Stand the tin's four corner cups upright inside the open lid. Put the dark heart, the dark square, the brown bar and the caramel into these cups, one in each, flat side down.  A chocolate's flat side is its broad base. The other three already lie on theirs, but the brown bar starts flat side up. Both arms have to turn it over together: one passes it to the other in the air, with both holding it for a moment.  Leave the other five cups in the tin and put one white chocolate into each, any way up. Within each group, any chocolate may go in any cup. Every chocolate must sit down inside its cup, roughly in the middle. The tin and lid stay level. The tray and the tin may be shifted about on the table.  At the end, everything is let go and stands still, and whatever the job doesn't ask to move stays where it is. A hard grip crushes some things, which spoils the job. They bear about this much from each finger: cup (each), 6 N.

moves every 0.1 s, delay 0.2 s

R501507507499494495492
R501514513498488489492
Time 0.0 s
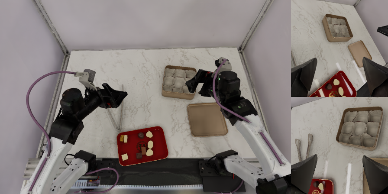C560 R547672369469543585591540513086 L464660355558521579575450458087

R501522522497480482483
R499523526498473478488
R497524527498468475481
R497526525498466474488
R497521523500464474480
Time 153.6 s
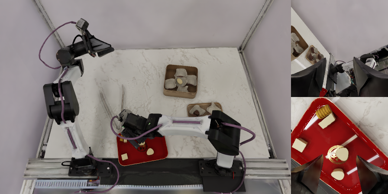C560 R482720323463590524560504580063 L456647405595483526499414449051

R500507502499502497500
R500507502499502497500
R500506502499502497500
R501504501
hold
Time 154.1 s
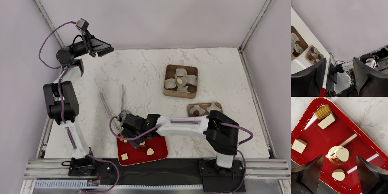C560 R482722324465591524561503579063 L456647405595483526499414449051

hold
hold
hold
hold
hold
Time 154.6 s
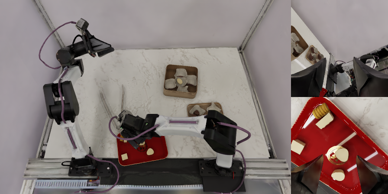C560 R482722324466591524562502578063 L456647405595483526499414449051

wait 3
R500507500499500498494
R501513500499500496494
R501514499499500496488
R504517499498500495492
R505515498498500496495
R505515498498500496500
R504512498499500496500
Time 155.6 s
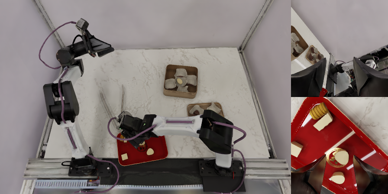C560 R482726324470592523562501578051 L456647405595483526499414449051

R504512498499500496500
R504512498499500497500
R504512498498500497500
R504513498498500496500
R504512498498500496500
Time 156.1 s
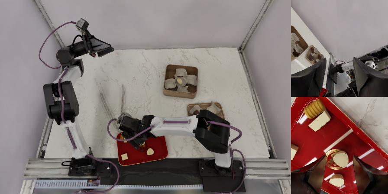C560 R483729323472594522562500578051 L456647405595483526499414449051

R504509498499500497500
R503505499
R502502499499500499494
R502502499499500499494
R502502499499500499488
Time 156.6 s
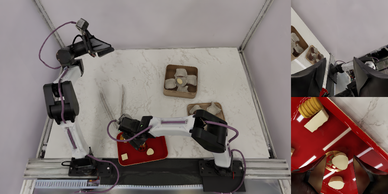C560 R483731323475594521562499578050 L456647405595483526499414449051

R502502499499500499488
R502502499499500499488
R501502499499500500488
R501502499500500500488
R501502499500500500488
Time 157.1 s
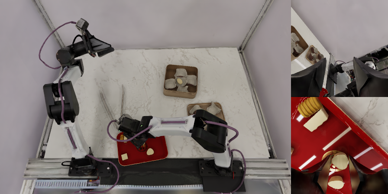C560 R483732323475595521562499578031 L456647405595483526499414449051

R501502499500500500488
R501502499500500500494
R501502499500500500494
R501502499500500500494
R501502499500500500504
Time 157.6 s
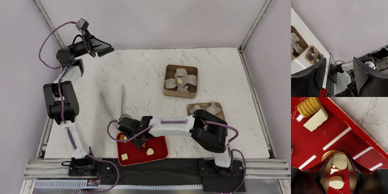C560 R483732323475595521562499578029 L456647405595483526499414449051

hold
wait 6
R498486500501500504500
R496471501502500508500
R498450510504499513500
R501431519506499517500
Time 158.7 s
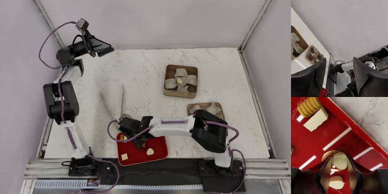C560 R484731323474594521562499578029 L456647405595483526499414449051

R515431538506496514500
R531442553506494508500
R547463562505491500500
R554476560503488495500
R554478556503485494500
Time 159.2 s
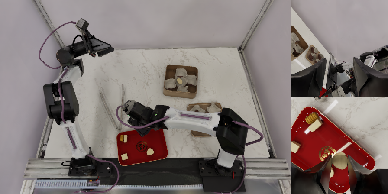C560 R490713338462588529564503577029 L456647405595483526499414449051

R552474555503484496500
R548468557504483498500
R545466559505483499500
R545470559505482498500
R546479557504482497500
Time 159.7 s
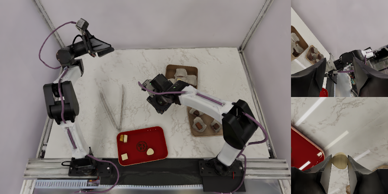C560 R513708363466590527559498580029 L456647405595483526499414449051

R548488556502482495500
R549492556501483495500
R548493557502483496500
R547494557502483497500
R547497555502483497500
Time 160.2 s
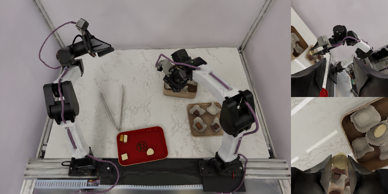C560 R535705391469591527550491586029 L456647405595483526499414449051

R545499554502483497500
R538505545501484497500
R532510536500486498500
R521512521500488499500
R513510513500489500500
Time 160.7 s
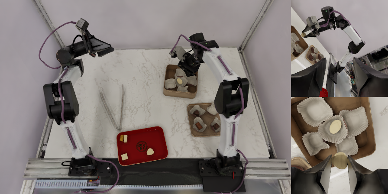C560 R554710414472592526541487590029 L456647405595483526499414449051

R504502505500491502500
R499495504501493503500
R497491502501495503500
R497489501501495503500
R497490501501496503500
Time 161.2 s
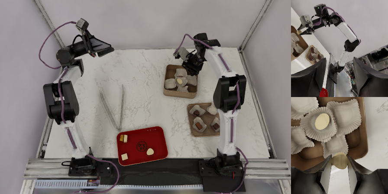C560 R556714416472593524536487592029 L456647405595483526499414449051

R497491500501496503500
R498493500501497503500
R499496499
R500496500
R500497500
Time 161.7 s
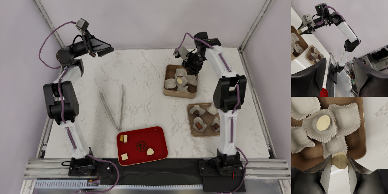C560 R555712416469592523533488594029 L456647405595483526499414449051

R500497500
R500498500
R500498500
R500498500
R500498500
R500498500
R500498500
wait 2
R500498501
R500497501
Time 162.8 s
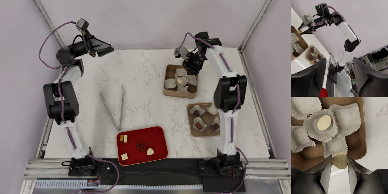C560 R555712416468592523533488594029 L456647405595483526499414449051

R501497501
R501497501
R502508499498500499500
R502520498495500499500
R502532496492500498500
R502544495489500498500
R502549494488500498500
R502550494488500498500
R502540494490500498500
R502531495492500498500
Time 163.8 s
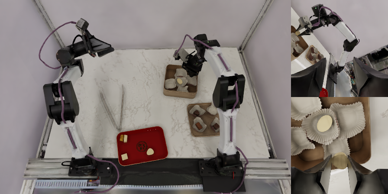C560 R555720415468593518532493594029 L456647405595483526499414449051

R502525496494500498500
R502523496494500499500
R502522496494500499500
R503521496494500499500
R502521496495500499514
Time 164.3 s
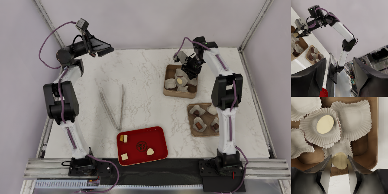C560 R555722415469594516532495594029 L456647405595483526499414449051

R502521496495500499506
R502519496495500499500
R502514497496500499500
R502507498
hold
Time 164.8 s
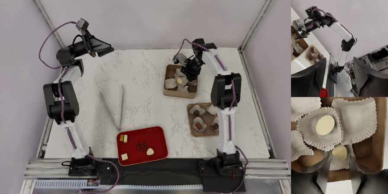C560 R555727414469594512533499595036 L456647405595483526499414449051

R501494501
R500479503505500500500
R500465505508500500500
R496442503514499501500
R493420500519498502500
R479426475517493502504
R467444453513489502500
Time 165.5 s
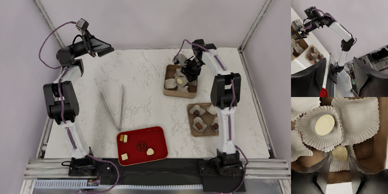C560 R556722413469594515533496594036 L456647405595483526499414449051

R453474433506484502507
R444491429503482502505
R444497431503482503507
R447495432504483504500
R447491432505483505507
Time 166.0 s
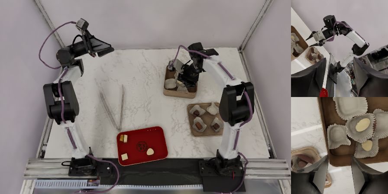C560 R543711388466593513517492598044 L456647405595483526499414449051

R446489432504484505505
R446491430503485505507
R448495428501486505500
R450497425500487504507
R452497425500487504505
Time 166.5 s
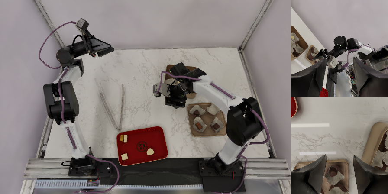C560 R524710360462592505492491599053 L456647405595483526499414449051

R452497426500488504507
R453498427499489504500
R456505430499492503505
R457512433500494503500
R465523445500498503500
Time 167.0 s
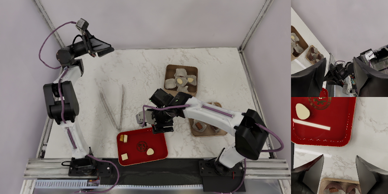C560 R506710330460592494469493595062 L456647405595483526499414449051

R469530457501502503500
R476530474501505503500
R479527482501505503500
R484515491501505504500
R487506496501504504500
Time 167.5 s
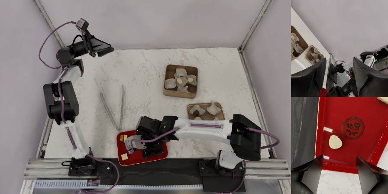C560 R497720312462592491464494593063 L456647405595483526499414449051

R491502498501503503500
R494502498501502502500
R495502498
R496503497
R497503497
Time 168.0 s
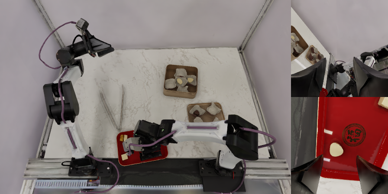C560 R495721312459591493467493594063 L456647405595483526499414449051

R499503498
R500502499
hold
hold
hold
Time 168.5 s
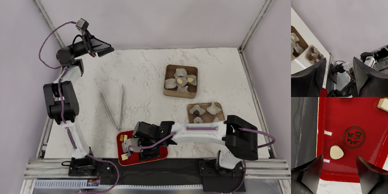C560 R494722311458591494468492594063 L456647405595483526499414449051

hold
R503508500499500497494
R504514501499500495494
R504514501499500495488
R504514501499500495492
R503511501499500496495
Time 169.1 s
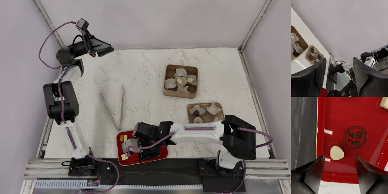C560 R494725311462592493467494594056 L456647405595483526499414449051

R503511501499500496500
R502508502
R502507502
R501506502499500498500
R502507502
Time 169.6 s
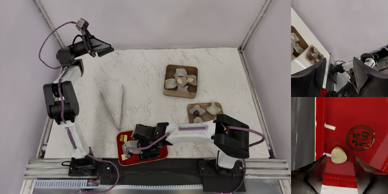C560 R496729310466594491467497594051 L456647405595483526499414449051

R502509502499500496500
R502506502
R501503502
R499499502
R499497503500500500494
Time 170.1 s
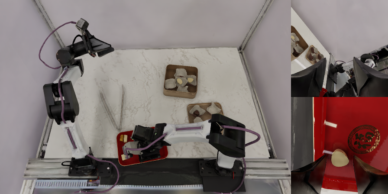C560 R497733310470595490467499594051 L456647405595483526499414449051

R499497503500500500494
R499497503500500500488
R499497503500500500488
R499497502500500500488
R499498502500500500488
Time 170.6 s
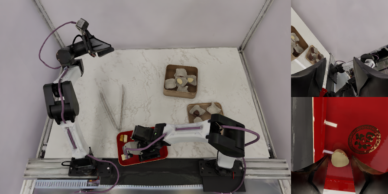C560 R496733310470595490467499594037 L456647405595483526499414449051

R500498501500500500488
R501499501500500500488
R501500500500500500488
R500500500500500500494
R500500500500500500494
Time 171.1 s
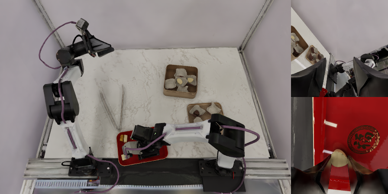C560 R496732310470595490467499594030 L456647405595483526499414449051

R500500501500500500494
R500500500500500500504
R500500500
R499500500
R497484501502500506500
R495469502503500511500
R494449511505501516500
R496433519507502520500
R507442540506504515500
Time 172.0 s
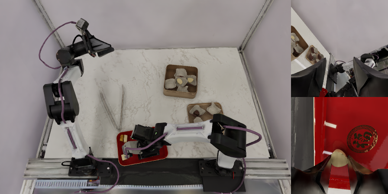C560 R495727311464593492467495594030 L456647405595483526499414449051

R516456556504506508500
R522471568501507502500
R526479569500506499500
R526485565499504497500
R526490563498502496500
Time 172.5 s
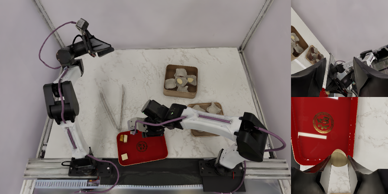C560 R500708335452588506483485597030 L456647405595483526499414449051

R525492563498502496500
R525493564498503497500
R525493564498503498500
R524492564498503498500
R524495564498504498500
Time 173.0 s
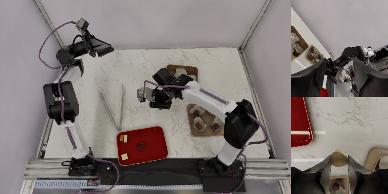C560 R512704369457590512495484599030 L456647405595483526499414449051

R523498564498504498500
R523505562497504498500
R523510562496505498500
R520518551496504498500
R516523540496503499500
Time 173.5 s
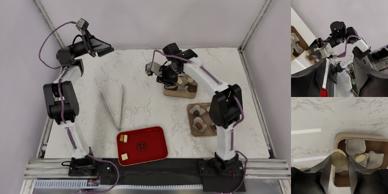C560 R521703397461590518505483598030 L456647405595483526499414449051

R511524523496501499500
R505520515
R500511506
R498504501
R497499499
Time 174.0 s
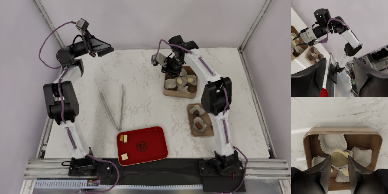C560 R527712410464592517509485598030 L456647405595483526499414449051

R496498498
R496498498
R496499498
R496499498
R497499498
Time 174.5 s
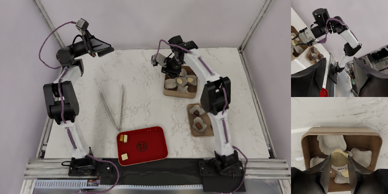C560 R527712410464592517509485599030 L456647405595483526499414449051

R497499499
hold
hold
hold
hold
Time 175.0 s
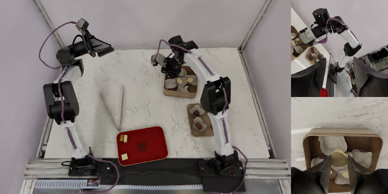C560 R526711410463591516508486599030 L456647405595483526499414449051

hold
R499513498497501499500
R497525496495501498500
R498525496495501498500
R498531495494500497500
R498531495494500497500
R498527496495500497500
R498526496495500497500
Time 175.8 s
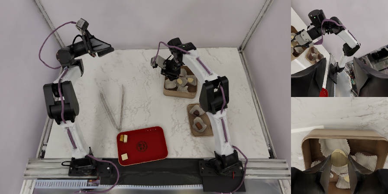C560 R526718409465593511508491599030 L456647405595483526499414449051

R498522496496500498500
R498519496496500498500
R498513497
R498513497
R498512497498501499500
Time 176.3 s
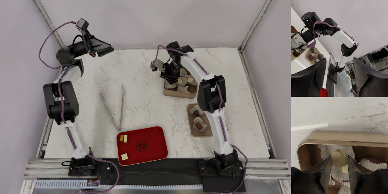C560 R526725408466594507508496600030 L456647405595483526499414449051

R497511497498500499500
R498514497
R498516496497500498500
R498513497
R498511497
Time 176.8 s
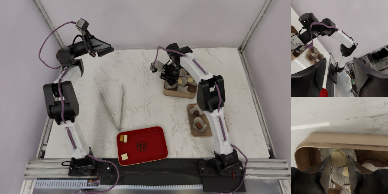C560 R526727408467594505508497600030 L456647405595483526499414449051

R498507497
R497503498
R497502498
R497502498
R497502498
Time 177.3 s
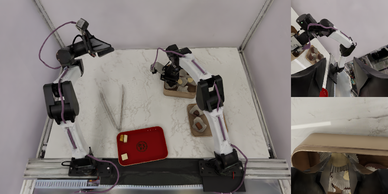C560 R526729407468595503508499600030 L456647405595483526499414449051

R498502498
R498502499
R500502499
R501502500
R502502500
R502502500
R502502500
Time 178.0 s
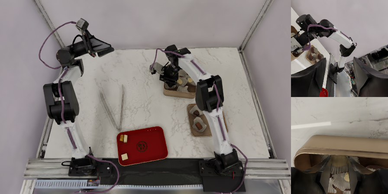C560 R526729407468595503507499600030 L456647405595483526499414449051

R501502500
R501502500
R501502499
hold
hold
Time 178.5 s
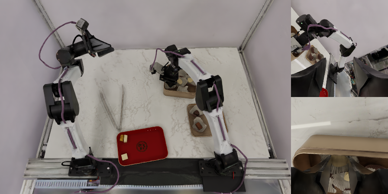C560 R526729407468595504508499600030 L456647405595483526499414449051

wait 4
R500499501
hold
hold
R500499501500500500514
hold
R500498501
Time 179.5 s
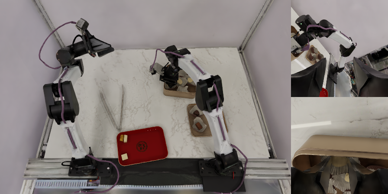C560 R526730407469595503508499600037 L456647405595483526499414449051

R500497501501500501494
R500497501501500501493
R500497501501500501495
R500497500
R500498500
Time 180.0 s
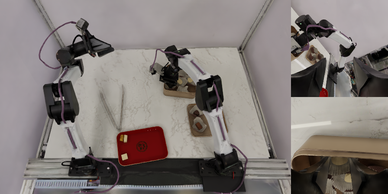C560 R526730407468595503508499600037 L456647405595483526499414449051

R500498500
R500485501503500501500
R499471503506500502500
R498447505511500505500
R497425506515500506500
R484425488515500507500
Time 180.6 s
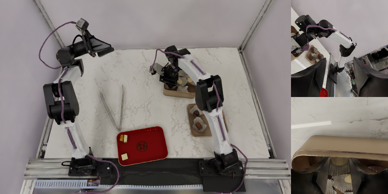C560 R526729407468595504508498600037 L456647405595483526499414449051

R470436470512500506500
R455464446505499504506
R443483437501499503506
R441496436499500502509
R445498438499503502505
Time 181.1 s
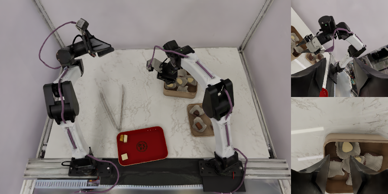C560 R515709393462592513505488599041 L456647405595483526499414449051

R448494442500504503507
R448490442501505503505
R446488441501505504507
R446490440500505504505
R447493438499505503507
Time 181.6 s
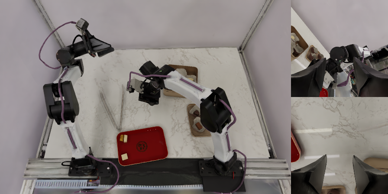C560 R494711366463593506501494600051 L456647405595483526499414449051

R448494438499505503505
R450500441499506503506
R450506444499506503500
R456517456500506503500
R460527466500506502500
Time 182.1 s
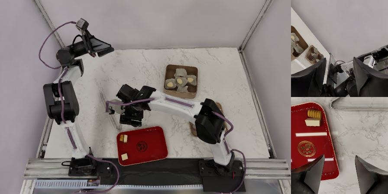C560 R475711338462592503500497600060 L456647405595483526499414449051

R470528480501506502500
R477526488502506501500
R485517496502505502500
R489511500502504501500
R493507502502503501500
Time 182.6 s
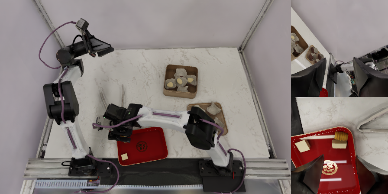C560 R465719327461592503503498600060 L456647405595483526499414449051

R495506502
R495506502
R495506502
R496506501
R498505500
